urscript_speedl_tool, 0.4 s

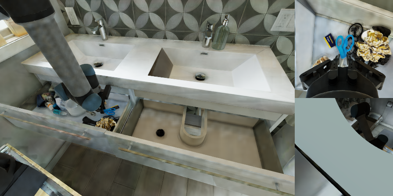R -316 650 575, 0 100 0, -5 0 -100, 23. Camera 445, -5 70 71, 100 6 0

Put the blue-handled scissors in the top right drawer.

speedl(in_tool([0.005, 0.000, -0.032, 0.00, 0.00, 0.00]), a=5)
rq_move(255)
